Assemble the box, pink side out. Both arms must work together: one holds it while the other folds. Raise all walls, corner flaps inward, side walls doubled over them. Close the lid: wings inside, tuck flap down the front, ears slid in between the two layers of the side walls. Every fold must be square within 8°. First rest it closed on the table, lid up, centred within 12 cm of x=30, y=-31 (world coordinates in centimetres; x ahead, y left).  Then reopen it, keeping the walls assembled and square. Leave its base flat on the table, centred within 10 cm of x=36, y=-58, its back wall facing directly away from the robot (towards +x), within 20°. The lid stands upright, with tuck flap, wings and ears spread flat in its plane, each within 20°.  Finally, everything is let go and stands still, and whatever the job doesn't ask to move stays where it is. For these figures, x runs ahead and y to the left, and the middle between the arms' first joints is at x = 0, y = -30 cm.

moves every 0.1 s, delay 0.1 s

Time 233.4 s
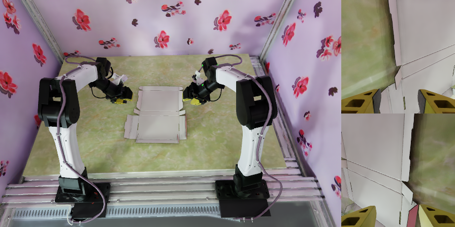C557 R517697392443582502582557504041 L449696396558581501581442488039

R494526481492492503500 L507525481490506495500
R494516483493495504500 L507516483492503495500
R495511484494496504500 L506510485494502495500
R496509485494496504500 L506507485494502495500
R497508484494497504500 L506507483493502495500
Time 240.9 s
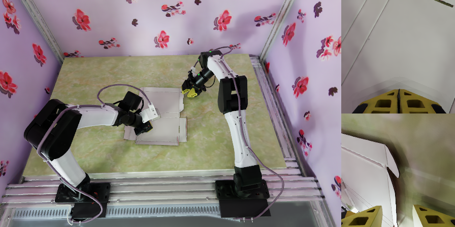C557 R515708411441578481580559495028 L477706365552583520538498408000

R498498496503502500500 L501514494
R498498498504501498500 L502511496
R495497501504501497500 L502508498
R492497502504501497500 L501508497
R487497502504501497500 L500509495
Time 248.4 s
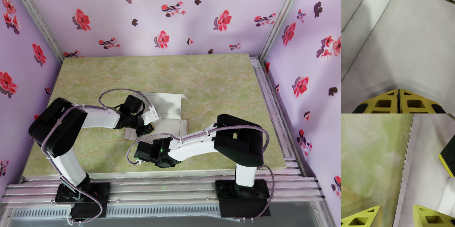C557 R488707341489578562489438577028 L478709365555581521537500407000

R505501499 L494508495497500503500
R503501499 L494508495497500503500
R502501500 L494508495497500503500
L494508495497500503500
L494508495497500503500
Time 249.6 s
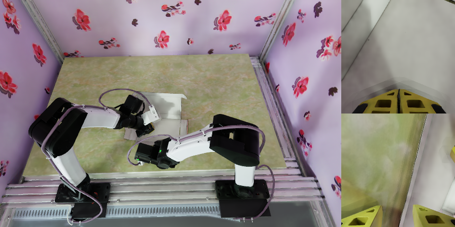C557 R490710341495579561487439578028 L478709365555581521537500407000

R493494507501503503500 L494508495497500503500
R495495510501502503500 L494508495497500503500
R495495515501502503500 L494508495497500503500
R495494518 L494508495497500503500
R494493516 L494508495497500503500
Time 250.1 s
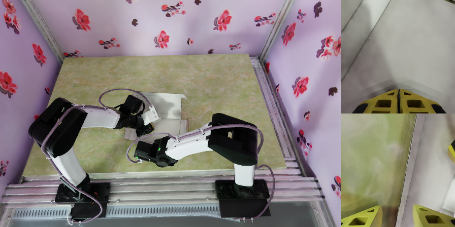C557 R490710343496579561490439578028 L478709365555581521537500407000

R491491513 L494508495497500503500
R489489512500498503500 L494508495497500503500
R488487512500498504500 L494508495497500503500
R489487513500498504500 L494508495497500503500
R490488512500498504500 L494508495497500503500
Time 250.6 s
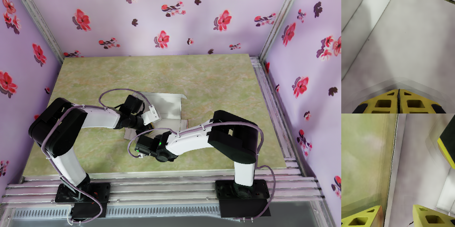C557 R491709348498578562490438578028 L478709365555581521537500407000

R489489510500497504500 L494508495497500503500
R487490507500497505500 L494508495497500503500
R486490505500498505500 L494508495497500503500
R486490505500498506500 L494508495497500503500
R486490504499498506500 L494508495497500503500
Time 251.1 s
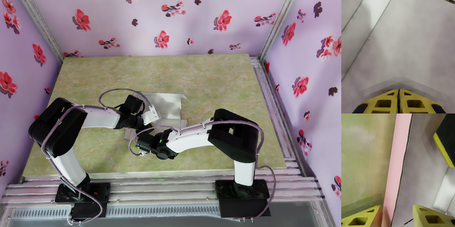C557 R492708350499578562488438578028 L478709365555581521537500407000

R486490504499498506500 L494508495497500503500
R487491504500499506500 L494508495497500503500
R490492502500499505500 L494508495497500503500
R493495500500499504500 L494508495497500503500
R495496500500500503500 L494508495497500503500
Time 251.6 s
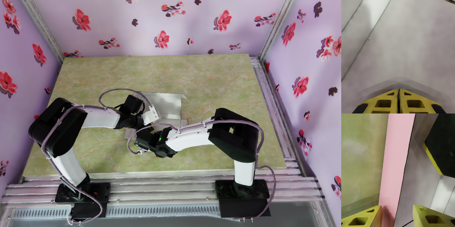C557 R490707351497579562489438578028 L478709365555581521537500407000

R497496500 L494508495497500503500
R498496500 L494508495497500503500
R499496500 L494508495497500503500
R499496500 L494508495497500503500
R499497500 L494508495497500503500
R500497500 L494508495497500503500
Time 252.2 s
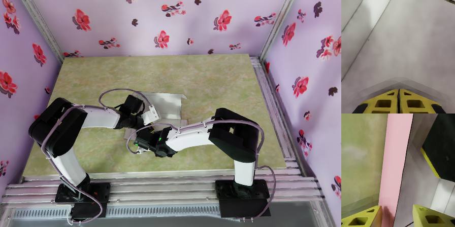C557 R489707351495579561490438578028 L478709365555581521537500407000

L494508495497500503500
L494508495497500503500
L494508495497500503500
L494508495497500503500
L494508495497500503500
R500500497 L494508495497500503500
R500499494 L494508495497500503500
R500493486 L494508495497500503500
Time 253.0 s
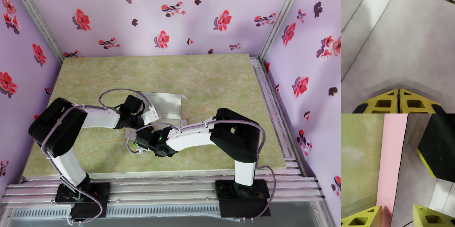C557 R489706351494579562491438578028 L478709365555581521537500407000

R501487480 L494508495497500503500
R506473475500501500500 L494508495497500503500
R514462476 L494508495497500503500
R525459487502509505500 L494508495497500503500
R532462497502514510500 L494508495497500503500
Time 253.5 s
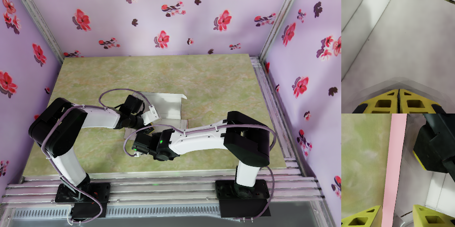C557 R487697344489578561494438578028 L478709365555581521537500407000

R536475509503523519500 L494508495497500503500
R539489516504528525500 L494508495497500503500
R539499523504533529500 L494508495497500503500
R531497527506535535500 L494508495497500503500
R523491529507536540500 L494508495497500503500
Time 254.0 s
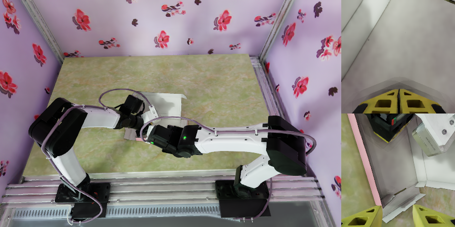C557 R499686346484573566534441573028 L478709365555581521537500407000

R521488530508536543500 L494508495497500503500
R521486531509537544500 L494508495497500503500
R521486530509537544500 L494508495497500503500
R520487531509535543500 L494508495497500503500
R520488531508534542500 L494508495497500503500
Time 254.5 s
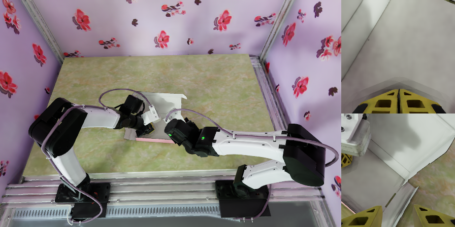C557 R507683355481560578584469544028 L478709365555581521537500407000

R516495535507528534500 L494508495497500503500
R510500537507522526500 L494508495497500503500
R504508535505514516500 L494508495497500503500
R499517531503508508500 L494508495497500503500
R498517519502503503500 L494508495497500503500
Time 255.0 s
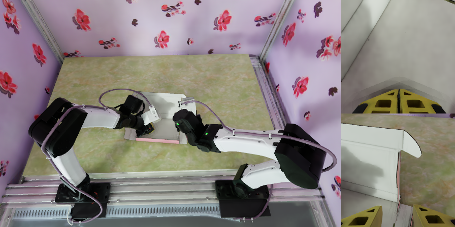C557 R511681368487549586599500515028 L478709365555581521537500407000

R496513510 L494508495497500503500
R496509504 L494508495497500503500
R498511501 L494508495497500503500
R500514500 L494508495497500503500
R501515500498500497500 L494508495497500503500
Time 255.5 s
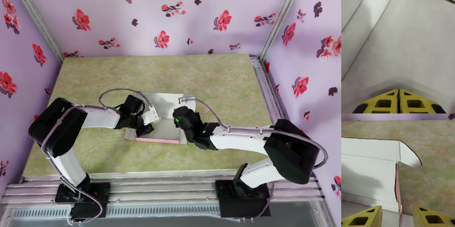C557 R510681372486546588599504513028 L478709365555581521537500407000

R501514500498499497500 L494508495497500503500
R501509500 L494508495497500503500
R501504500 L494508495497500503500
L494508495497500503500
L494508495497500503500
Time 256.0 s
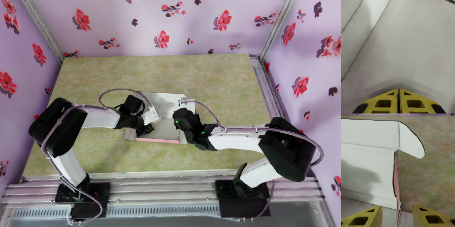C557 R510684372487548587599502514028 L478709365555581521537500407000

L494508495497500503500
L494508495497500503500
R500504500503501500500 L494508495497500503500
R500509500505502500500 L494508495497500503500
R500517499512504500500 L494508495497500503500
R501519500518507500500 L494508495497500503500
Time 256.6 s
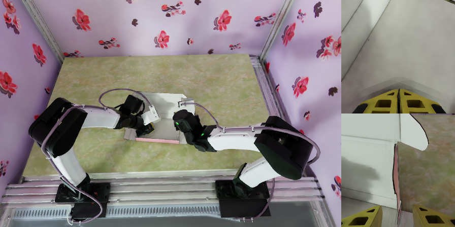C557 R510688372487547587599501514028 L478709365555581521537500407000

R499513502521508501500 L494508495497500503500
R498500506522508504500 L494508495497500503500
R497484514519507508500 L494508495497500503500
R498478517515506509500 L494508495497500503500
R498480520511505507500 L494508495497500503500
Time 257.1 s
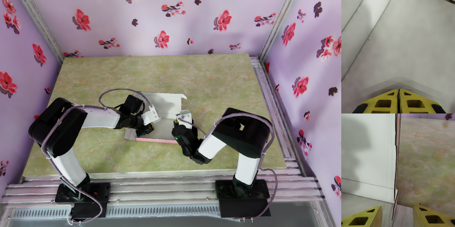C557 R510700372491534594599495511028 L478709365555581521537500407000

R499487523508504505500 L494508495497500503500
R499492521505504503500 L494508495497500503500
R495491517504502503500 L494508495497500503500
R492490511503500503500 L494508495497500503500
R492492507502499503500 L494508495497500503500
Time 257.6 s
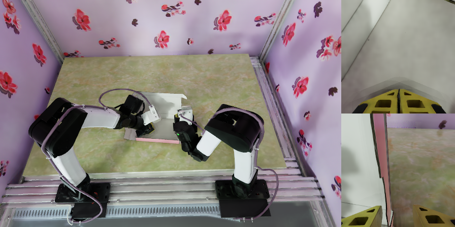C557 R511698378494528596600497507028 L478709365555581521537500407000

R493494505 L494508495497500503500
R493495504 L494508495497500503500
R494495504 L494508495497500503500
R494495504502500502491 L494508495497500503500
R495495503501500502491 L494508495497500503500
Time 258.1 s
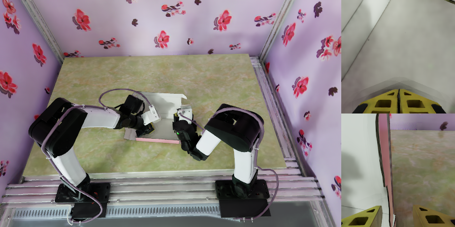C557 R510697379493527596600499507025 L478709365555581521537500407000

R497497502501500501494 L494508495497500503500
R498498501 L494508495497500503500
R499499500 L494508495497500503500
L494508495497500503500
R500500500500500500489 L494508495497500503500
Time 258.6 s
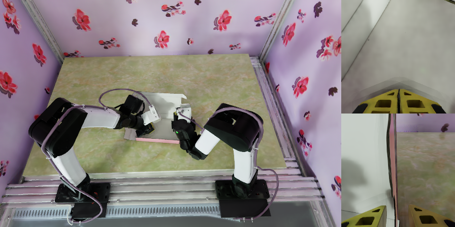C557 R509696380493526596600500507020 L478709365555581521537500407000

R500500499500500500489 L494508495497500503500
R500500499500500500495 L494508495497500503500
L494508495497500503500
L494508495497500503500
L494508495497500503500
R501500500500500500493 L494508495497500503500
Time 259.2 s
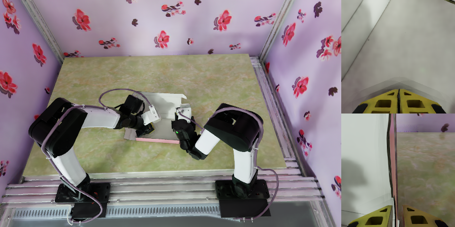C557 R509696380493526596600500507007 L478709365555581521537500407000

R501500499500500500493 L494508495497500503500
R501500498499500500500 L494508495497500503500
R501499497 L493508495497500503500
R501499496498501500500 L493508495497500503500
R502499495497501500500 L493508495497500503500
R502499494496501499500 L494508495497500503500
R502499493495501499500 L493508495497500503500
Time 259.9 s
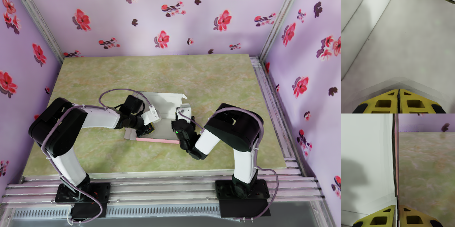C557 R509696380493527596600500507001 L479709365555581521537500407000

R502499493495501499500 L493508495497500503500
R502500493495501499500 L493508495497500503500
R502500494496501499500 L494508495497500503500
R502501494497501499500 L493508495497500503500
R502501495 L494508495497500503500
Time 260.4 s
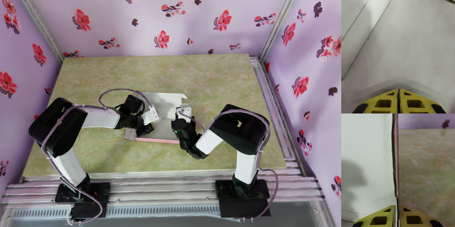C557 R509696378493529595600501507001 L479709365555581521537500407000

R502500495 L494508495497500503500
R502501495 L493508495497500503500
R502501495 L493508495497500503500
R502501496 L494508495497500503500
R502501498 L493508495497500503500
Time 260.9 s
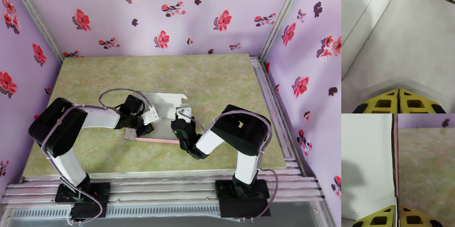C557 R509696378493530595600501507001 L479709365555581521537500407000

R503501499 L493508495497499503500
R503501500 L494508495497500503500
R503501500 L493508495497500503500
R502501500 L493508495497500503500
R502501500 L493508495497500503500
R502501500 L494508495497500503500
R502501500 L494508495497500503500
R502501500 L494508495497500503500
R502501500 L494508495497500503500
R502501500 L493508495497499503500
R502501500500500499514 L493508495497500503500
R502501500500500499508 L493508495497500503500
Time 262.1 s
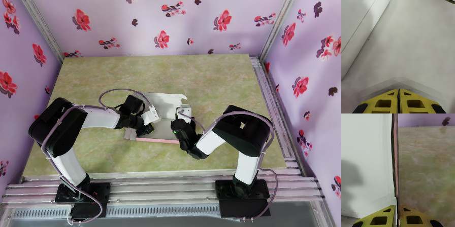C557 R509696377493531595600501507004 L479709365555581521537500407000

L493508495497500503500
R500498501 L494508495497500503500
R499497501 L494508495497500503500
R498497501 L493508495497500503500
R498497500 L493508495497500503500
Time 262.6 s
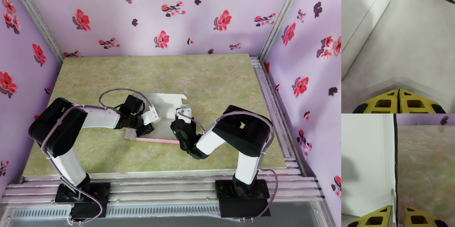C557 R509697377495532594600498506007 L479709365555581521537500407000

R497497500501499502512 L494508495497500503500
R497497501501499503512 L494508495497500503500
R497496501501499503506 L493508495497499503500
R497497501 L493508495497499503500
R497498500 L493508495497500503500
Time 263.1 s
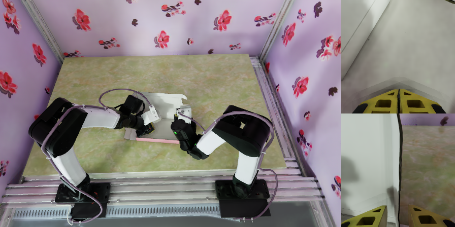C557 R509696377494532595600499506018 L479709365555581521537500407000

R497499500 L494508495497500503500
R498498495500499501506 L494508495497500503500
R499497490500499501506 L494508495497500503500
R501494478498500500500 L493508495497499503500
R502491469496501500500 L493508495497500503500
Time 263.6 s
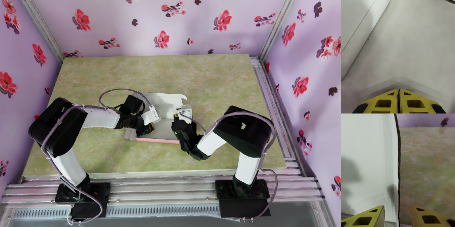C557 R509695375493531595600500508024 L479709365555581521537500407000

R507495463486506497500 L494508495497500503500
R514504462476510492500 L494508495497500503500
R519513462463515487505 L493508495497500503500
R523520460454517482505 L493508495497500503500
R529526455446517479506 L494508495497500503500
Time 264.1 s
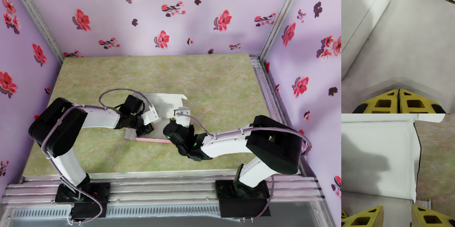C557 R505688364493548588600506504028 L479709365555581521537500407000

R531527449440517479500 L493508495497499503500
R533531454444516480500 L493508495497499503500
R537539461450514479500 L493508495497500503500
R541544472463511480500 L494508495497500503500
R539541483476507483500 L494508495497500503500
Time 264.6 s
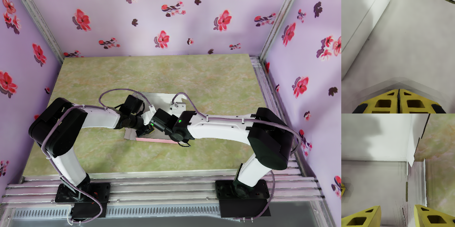C557 R505692357505581559600498493031 L479709365555581521537500407000

R527528488485504488500 L493508495497500503500
R520519490490502490500 L493508495497500503500
R517515490492501490500 L493508495497500503500
R517514490493501490500 L493508495497500503500
R517514491493501490500 L494508495497500503500
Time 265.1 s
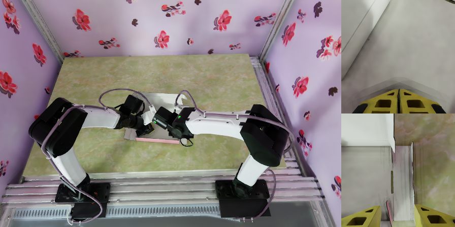C557 R509697356510587549599494490031 L479709365555581521537500407000

R517514491494501490500 L493508495497499503500
R517512492494501490500 L494508495497500503500
R514508493495501492500 L493508495497500503500
R510503495497501495500 L493508495497500503500
R506500497499501497500 L493508495497499503500
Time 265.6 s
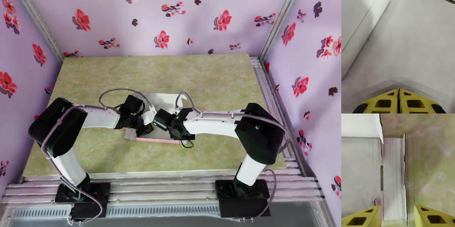C557 R512700354517588544599486490031 L479709365555581521537500407000

R502499499 L493508495497500503500
L494508495497500503500
L493508495497500503500
R499498501 L494508495497500503500
R499499501 L494508495497499503500
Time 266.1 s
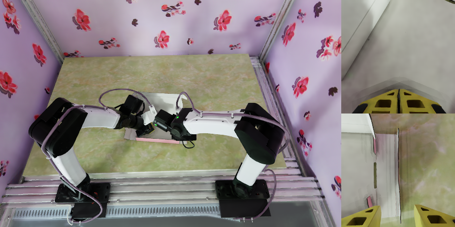C557 R514700353519588543598484490031 L479709365555581521537500407000

R499499501 L493508495497499503500
R499499502 L493508495497500503500
R499499502 L494508495497500503500
R499499502 L494508495497500503500
R499499502 L493508495497499503500
R500501503 L493508495497500503500
R500504504501500502500 L494508495497500503500
R501510507501499503500 L493508495497500503500
R503516510501499505500 L493508495497500503500
R503519513501499507500 L493508495497499503500
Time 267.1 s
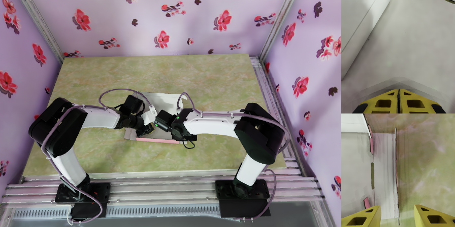C557 R515702353520588543598484488031 L479709365555581521537500407000

R499519514501498508500 L493508495497500503500
R494515513501497509500 L493508495497500503500
R490513511501496509500 L494508495497500503500
R489509507500496507493 L493508495497500503500
R490507504500496506493 L493508495497500503500
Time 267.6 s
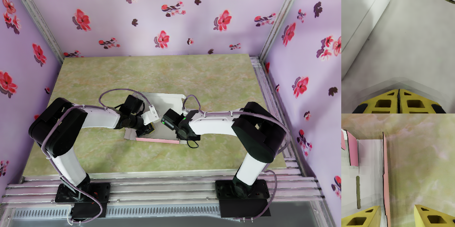C557 R518708357516588544598488487029 L479709365555581521537500407000

R491504502499497505482 L494508495497500503500
R493504501499497504486 L494508495497500503500
R494503501499497504493 L493508495497499503500
R494503501499497503500 L493508495497500503500
R495503501499498503500 L493508495497500503500
